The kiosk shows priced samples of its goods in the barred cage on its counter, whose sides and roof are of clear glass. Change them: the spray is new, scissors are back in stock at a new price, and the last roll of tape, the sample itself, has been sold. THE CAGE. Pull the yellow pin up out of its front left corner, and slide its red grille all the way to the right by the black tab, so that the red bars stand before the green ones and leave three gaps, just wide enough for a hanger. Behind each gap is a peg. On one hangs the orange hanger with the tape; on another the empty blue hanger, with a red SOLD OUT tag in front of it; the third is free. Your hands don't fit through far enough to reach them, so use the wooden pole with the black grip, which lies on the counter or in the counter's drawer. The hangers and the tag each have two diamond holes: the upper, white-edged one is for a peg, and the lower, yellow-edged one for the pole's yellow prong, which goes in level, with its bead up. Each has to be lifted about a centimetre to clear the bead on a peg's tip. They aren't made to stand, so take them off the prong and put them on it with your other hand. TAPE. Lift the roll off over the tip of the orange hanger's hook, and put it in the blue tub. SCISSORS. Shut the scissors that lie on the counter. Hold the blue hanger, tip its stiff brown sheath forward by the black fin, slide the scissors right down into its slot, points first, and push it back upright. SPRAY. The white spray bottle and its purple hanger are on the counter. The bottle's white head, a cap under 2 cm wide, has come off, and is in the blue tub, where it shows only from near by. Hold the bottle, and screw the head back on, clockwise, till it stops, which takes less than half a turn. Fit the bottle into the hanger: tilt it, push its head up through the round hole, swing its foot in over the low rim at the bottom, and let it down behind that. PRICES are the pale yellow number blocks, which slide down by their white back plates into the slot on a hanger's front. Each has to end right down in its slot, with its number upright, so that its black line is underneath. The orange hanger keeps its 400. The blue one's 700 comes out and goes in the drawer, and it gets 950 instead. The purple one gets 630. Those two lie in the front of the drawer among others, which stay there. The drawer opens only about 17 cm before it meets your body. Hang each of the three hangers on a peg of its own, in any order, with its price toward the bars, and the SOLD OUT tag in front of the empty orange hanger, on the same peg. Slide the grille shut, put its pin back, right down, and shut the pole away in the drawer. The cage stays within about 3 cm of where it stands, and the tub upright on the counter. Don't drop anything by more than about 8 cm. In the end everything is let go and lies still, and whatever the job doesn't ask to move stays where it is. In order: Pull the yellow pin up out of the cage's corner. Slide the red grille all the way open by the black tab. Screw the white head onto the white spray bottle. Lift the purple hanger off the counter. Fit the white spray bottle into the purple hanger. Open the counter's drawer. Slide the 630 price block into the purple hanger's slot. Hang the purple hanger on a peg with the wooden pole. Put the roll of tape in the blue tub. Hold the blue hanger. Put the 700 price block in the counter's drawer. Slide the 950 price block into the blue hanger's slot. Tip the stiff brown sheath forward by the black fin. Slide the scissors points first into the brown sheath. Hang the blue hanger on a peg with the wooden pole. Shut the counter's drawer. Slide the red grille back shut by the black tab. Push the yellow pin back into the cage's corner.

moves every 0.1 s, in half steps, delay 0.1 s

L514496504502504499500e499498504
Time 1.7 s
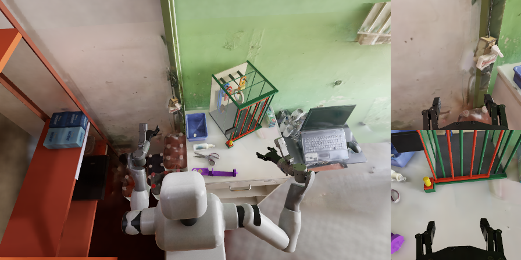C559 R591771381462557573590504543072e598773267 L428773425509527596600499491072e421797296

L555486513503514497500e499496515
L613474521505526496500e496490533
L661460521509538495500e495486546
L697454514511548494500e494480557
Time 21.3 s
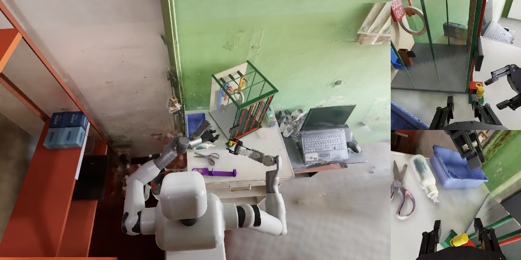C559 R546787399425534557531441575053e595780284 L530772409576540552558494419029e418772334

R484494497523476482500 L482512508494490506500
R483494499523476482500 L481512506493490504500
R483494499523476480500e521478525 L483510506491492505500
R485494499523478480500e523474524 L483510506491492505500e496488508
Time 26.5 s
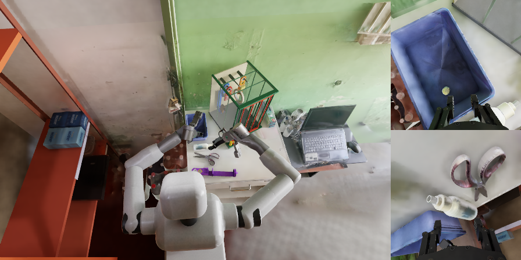C559 R519793400446584510451479415053e603737330 L501794422523584549594494466029e421748348

R487500500512482492500 L495508504495496504500e505472509
R489500498510484492500e495474510 L496506506495496504500e503468508
R492504501513480489500e495470510 L489506510496494506500
R492500501513480489500 L492508507495494504500
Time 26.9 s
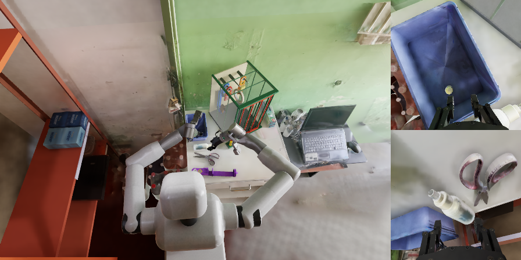C559 R517794401452587512465493407053e601733333 L499796423517587545596496471029e424744349

R490500501512482492500 L495510504495496504500
R489502499512482492500 L493508504495496504500
R491502499510484492500 L495508504497496503500e508482504
R491500499509486495500e496472506 L495506504497496503500e506480504
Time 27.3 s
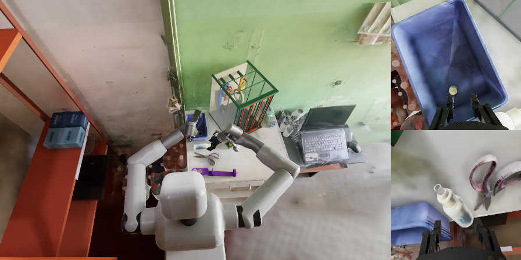C559 R516794401455588514475502403053e600730335 L499797424514589543597497474029e426743350

R491500499510484492500e494466508 L495504504
R494500502513482489500 L495506504497498503500
R490500501514480491500 L495508504495498504500
R493502498509486495500 L499504503
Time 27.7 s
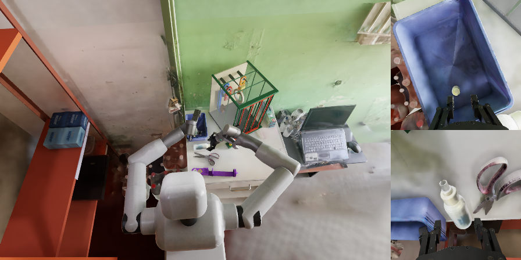C559 R515794402458589516486512402053e599725336 L497799424512590541597498476029e427741350

R493502498508486493500e494468506 L499502503498498501500
R492502501512482492500e490458508 L496506501496496501500
R491498503516480490500 L494506502495496504500
R494500502514484491500 L497506503
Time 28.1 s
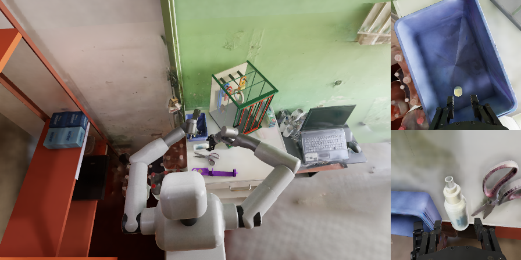C559 R513795402461590520500521402053e598720337 L496800425509592539598499479029e430740351

R493502498510486492500 L497506503497498503500
R493502498508486493500e489464506 L497508503496496501500
R493500498505490496500e489466504
hold
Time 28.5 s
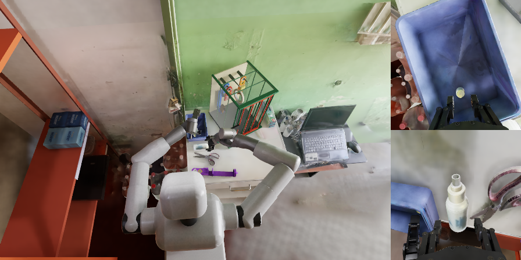C559 R512795402463590522510527404053e596716338 L496801426507592537598500481029e432740351

hold
hold
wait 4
R498512501 L499510503
R496524501499502498500 L499518504
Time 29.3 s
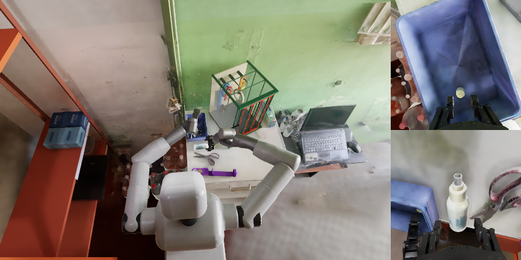C559 R512795402463590522510528404053e596715338 L496801426507592537598500481029e432740351

R496528501 L499522503
R494528502e483482512 L498520501
R493528504e479476513 L499520503
R496526508 L501520502
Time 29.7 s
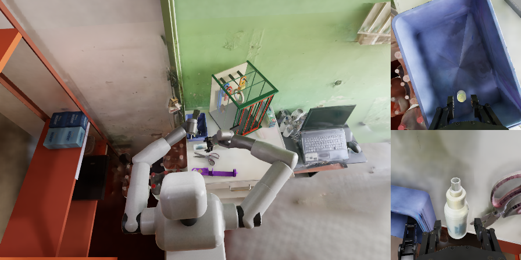C559 R510800403464591522510527404053e593714340 L496804427507592537598500481029e433741351

R499516504 L500512500
R496520501 L500512500
R493526504e481490513 L501514502
R491530505e475488515 L501516502
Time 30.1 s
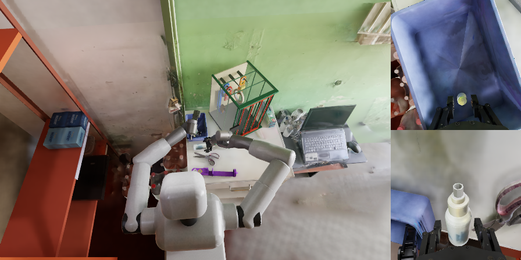C559 R509804404464591522510527404053e591713342 L496807427507592537598500481029e433742351

R497514505501500497460 L501510502498500501471
R501502502502500499460 L500506500498500501471
R502500499500500500460 L500502500500500500482
R503500501500500500460 L500502500500500500485
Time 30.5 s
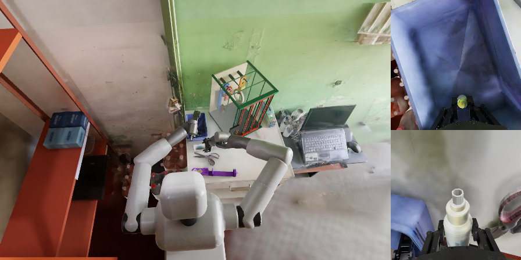C559 R508807404464591522510528404041e588712344 L496808428507593537598500481016e434743351

R501500502500500500460 L500502500500502500485
R501500502500502500461 L499502498500502500485
hold
hold
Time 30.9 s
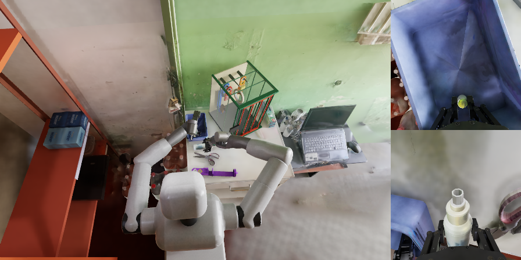C559 R509807405464591523510528404040e588712343 L496808428507593537598500480016e434743351

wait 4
R503490495 L499490498
R507480489 L499478498
R509472490 L500470500
R508474493 L501462502
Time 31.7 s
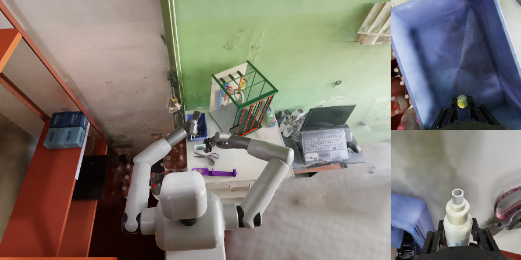C559 R510804403465591522509527404040e590710342 L495806426507593536598500480016e433742351

R506476494e503476490 L503462501
R504478492e501474491 L503460501
R507476496 L503460501
R506478494 L501460502
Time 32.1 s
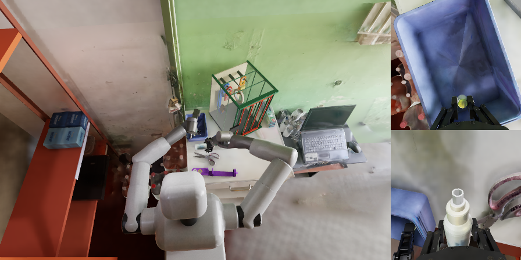C559 R511800401464591523510528404040e591707340 L495800426507593536598500480016e432740351

R505486496 L501472504
R501494497 L501480504
L501484502
L503482503
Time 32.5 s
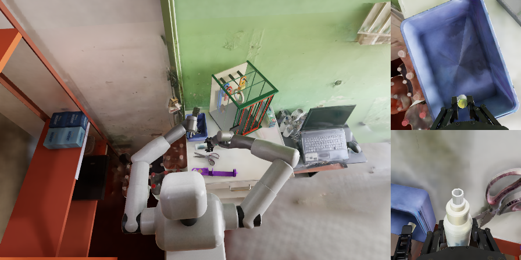C559 R511798401464591523510528404040e592706339 L495797426507593536598500480016e432738351

L503482503
L501482502e499482503
L501482502e499480503
L499482504
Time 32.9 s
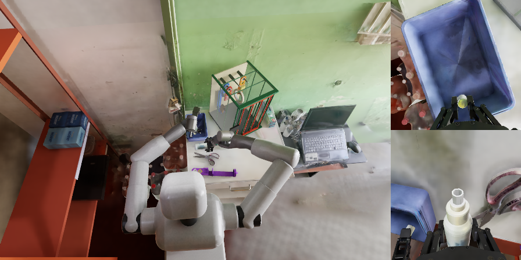C559 R511798401464591523509528404040e592706339 L495795425507593536598500480016e432736351

L501484504
L501484502
L501484502
L503482501
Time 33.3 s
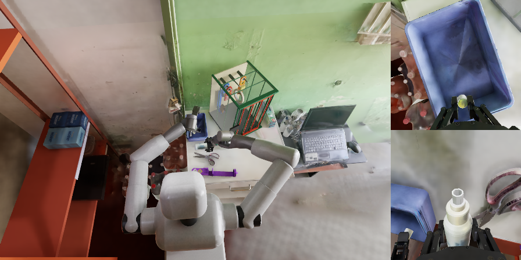C559 R511798401464591523509528404040e592706339 L495794425507593536598500480016e431735352

L503482501
L503484503
Re494492502 L501488504
Re494492502 L501490504
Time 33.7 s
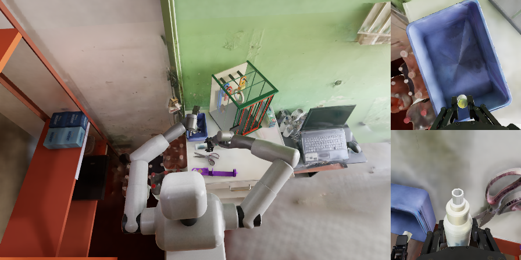C559 R512798401464591522509527404040e592706339 L495793425507593536598500480016e431734352

L501492504
L501492502
L501492502
L501494502
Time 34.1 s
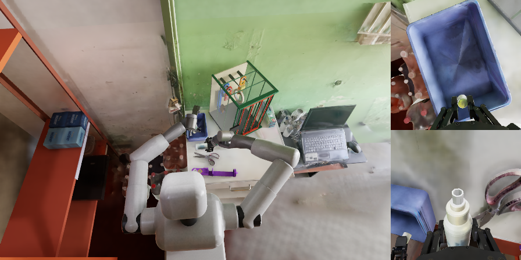C559 R511798401465591523509528404040e591705339 L495792425507593536598500480016e431734352

L503496501
hold
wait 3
R501498497495504504490 L501496497503502501490
R503494495491508510490 L501492497
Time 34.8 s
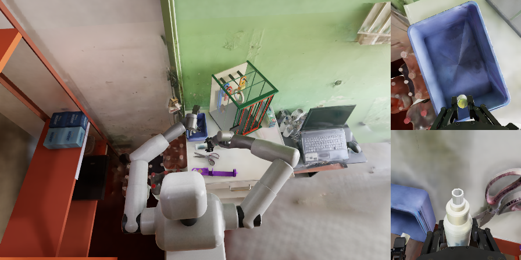C559 R511798400464591522508526404040e592705338 L496791425507593537598500480016e431734352

R506488494484514516490 L501492496502504499490
R507486489479518520490 L499492496502506499490
R507486489478520522490 L501490496504506499490
R507486489478520522490 L501490496504506501490
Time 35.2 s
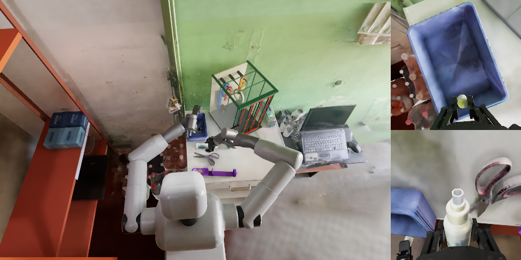C559 R512795398454588514494513401040e595707336 L496789424509592538597501477016e429733352

R509486490476520523490 L502486493504508501490
R509486490477522525490 L502482493504510501490e480480498
R508488493479522524490 L502482493506510498490e478478499
R508488493476520523490 L499482492506510500490
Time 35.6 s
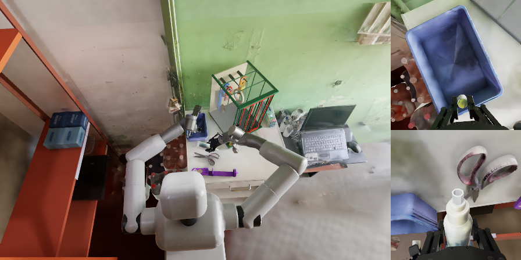C559 R513792396442581509480497402040e600710333 L497787423511591540596501472016e427732351

R507488496476520523490 L499484490507510502490
R509488497476522523490 L501482489507510502490
R509490495475522521490 L502482489506510500490
R508490497475522521490 L502480489506512500490
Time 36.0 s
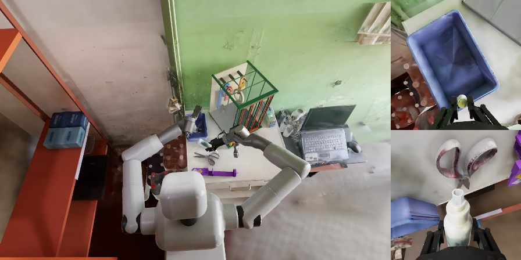C559 R513789395430571505469476408040e603714330 L497783421514589544594503465016e422729351

R506490500476520523490 L502478489506512500490e480476496
R509490501476520523490 L503478490506512500490e480474496
R508492504476522523490 L499480490506510500490
R508492504475522521490 L501482489506510500490
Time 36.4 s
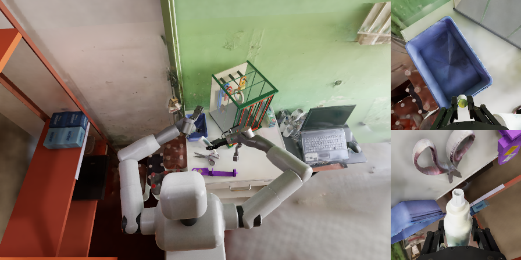C559 R514786395420559505462455420040e605717328 L497778419518587546591504458016e419726350

R508494504475520521490 L502480489506512500490
R506494506477520520490e509526489 L504480488506512500490
R505500503486512513490e508520491 L501488491504506501490
R504500505487512511490 L503488490504506499490e490480495
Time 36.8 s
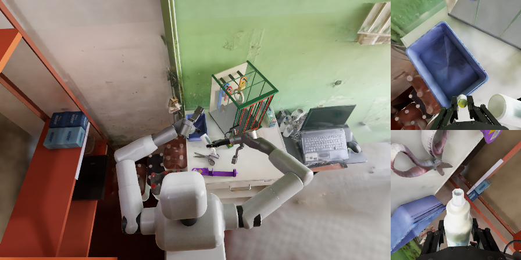C559 R515784396413548508459437434040e607721326 L498775417521585549588506452016e415725349

R502494506484514514490 L502486493504508499490e488478496
R504496505484514514490 L498488494505506503490
R504500507486512513490 L499490492503506503490
R504500507485512511490 L501490491503506501490
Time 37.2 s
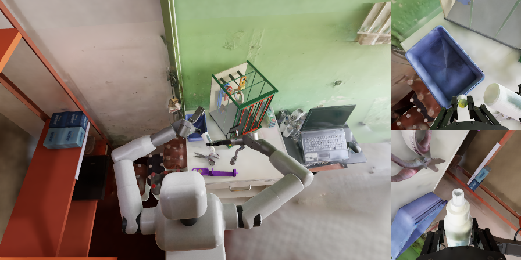C559 R515782398409540512461426446040e608723324 L499772416524583550585507448016e413722348

R504500505487512511490 L498490494504506499490
R503498503489510510490 L501492496504506499490
R501498504491508510490 L502494493
R501498504491508510490 L502494493503504501490
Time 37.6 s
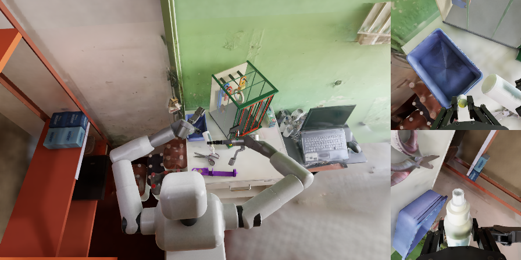C559 R515781399407534516463419455040e608724324 L499770415526582551583508445016e412722348

R503500503490508508490 L503492495
R504500505492508507490 L501492496502504499490
R501500504492508507490 L502492493502506499490
R501500502494506506490 L501496496e492486496
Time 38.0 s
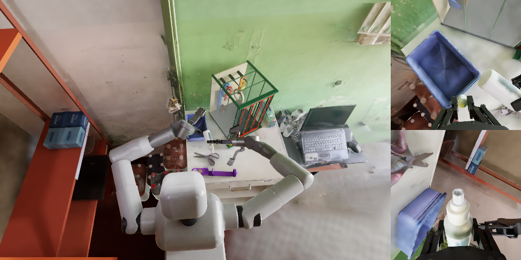C559 R515781400407530519465415462040e609725323 L499768414527581552582509443016e411721348

R501500502492506507490 L503496495502504499490e494482496
R501498504490508508490 L499496496
R501500504492508507490 L498496494503504501490
R501500502492506509490 L498496494
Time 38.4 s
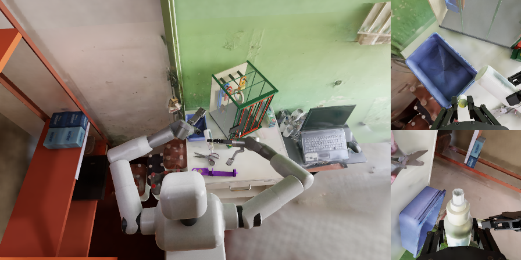C559 R515780401406527522467411468040e609726323 L500767413528580552581509442016e410719347

R501500504491508510490 L500496494503504501490
R501500504492506507490 L501496496
L501498497
hold
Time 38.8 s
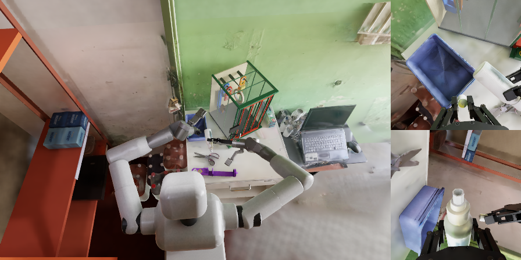C559 R515780402406523525471408474040e609727323 L500766412529580553579511440016e409719347

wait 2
R502496506491510510490 L502492493504506499490
R503492514481520519490 L502484489506512500490
R500496513478522522490 L503482484506512500490
R499498511478522522490 L506484485506510500490
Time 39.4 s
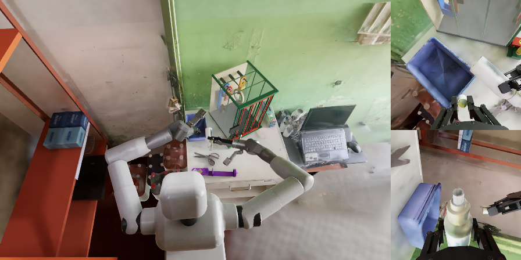C559 R515779404407516532478404485040e610728322 L500764411532578554576513437016e408718346

R499500511478522522490 L508484485506510500490e487478492
R499498511478520522490 L508484485506512500490e486474490
R496498508478520522490 L502484489507510502490
R496498508478522522490 L502488487506510500490
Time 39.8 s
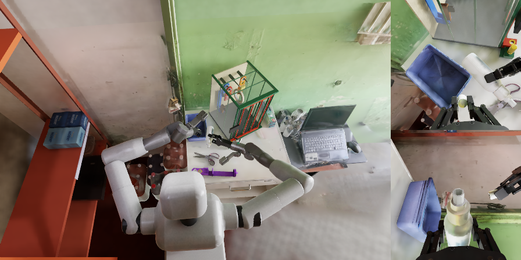C559 R515777408412506547496400506040e611730320 L502760408537575555571516431016e405715344

R496498506478522522490 L506488485506510500490
R497498505480520522490 L508488485506510500490e490480491
R497498503481520524490 L509490484506512500490e490476491
R497496503481522525490 L504492486507510502490
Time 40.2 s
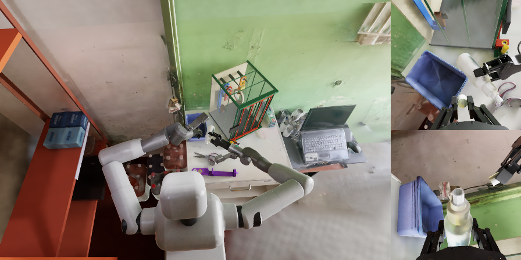C559 R515776410419501559513403518040e611731319 L504757405541573555566518427016e403714343

R494496500481520525490 L504494486507510502490
R494496500479520524490 L508492485506510500490
R495500497487512513490e502514493 L503494490503506501490e496482493
R494496494490510514490e502516493 L506496492504506501490e495478491
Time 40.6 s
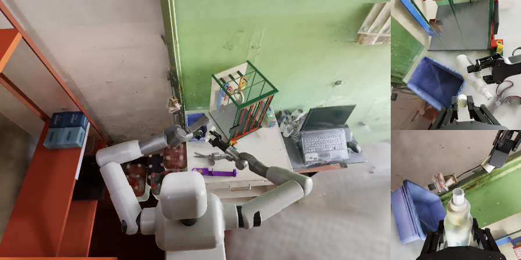C559 R514775410429496571533410528040e611733319 L505755402545570555560522423016e401712341

R500498500486516522490 L504496492506508500490
R495498497489512517490 L503500490503506501490
R492500494490510514490 L502500493503504501490
R495496497489512517490 L505498490504506501490
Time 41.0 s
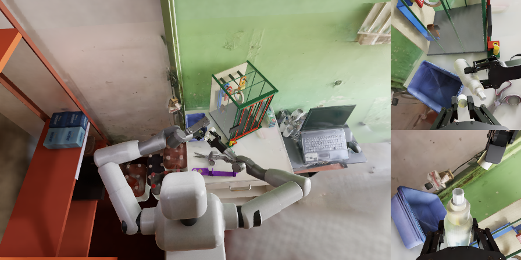C559 R515775411437495578546417531040e611736318 L506754401547569556557525422016e400709340

R494498494489512517490 L507498489504508501490
R494496496491510516490 L505498490503506501490e496484493
R494498494490510514490 L506498492502506499490e497482492
R494498496490510514490 L502498493503506501490
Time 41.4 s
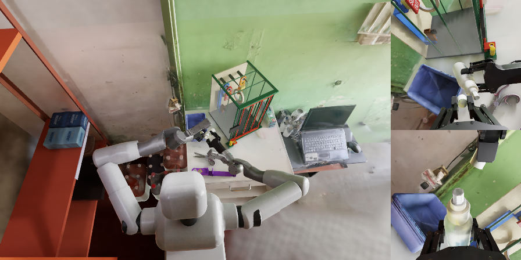C559 R515774411445494583558425533040e610737319 L507753399549567555553527420016e400708340

R492496494492508513490 L500500494503504501490
R494496496489510517490 L502500493504504501490
R494496494486514522490 L504502492504506501490
R493496492489512518490 L504502492
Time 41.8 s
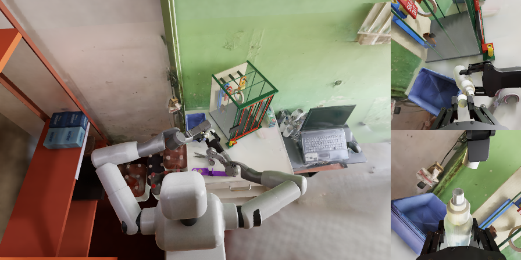C559 R515773410455495589571437532040e609739320 L508752398551565555550530419016e399707339

R490496491489510518490 L503502495500504500490
R496496493488512521490 L504502494502504499490
R491496492489510517490 L503502495
R494496494490508514490 L504502492503504501490e498490494
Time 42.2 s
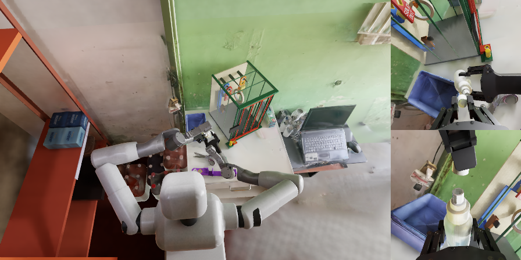C559 R514773409464497593581450530040e607742322 L509752397553565555548530418016e399707339

R494494494492508515490e494520500 L504500492503506501490e498488494
R494496496494506513490e496520499 L501500496
R494502496496502506490
L499504498
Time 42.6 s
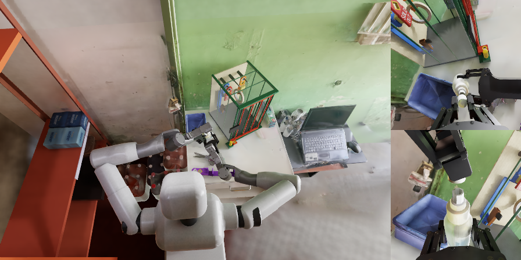C559 R513772409468499595586457529040e607744322 L510751396554564554546532417016e399706338

L499504498
hold
hold
hold
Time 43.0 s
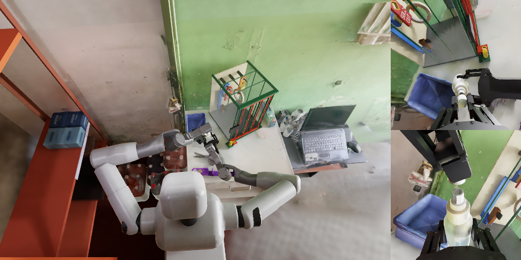C559 R513772409468499595586457529040e606744322 L510752396554564554546532417016e399706338

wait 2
L501504504501500502490
L502508506499498504490
L504510507498498507490
L504510507498498507490
L504506505
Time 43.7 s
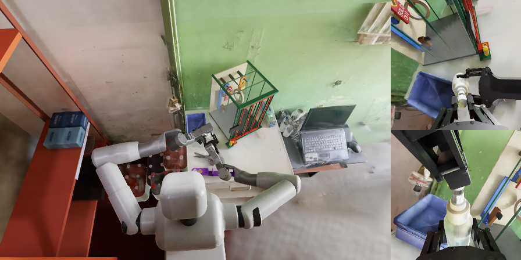C559 R513772409468499595586457529040e606744322 L510754397551567554545533417016e401705339

hold
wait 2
L499502503
L499502504
L501504504
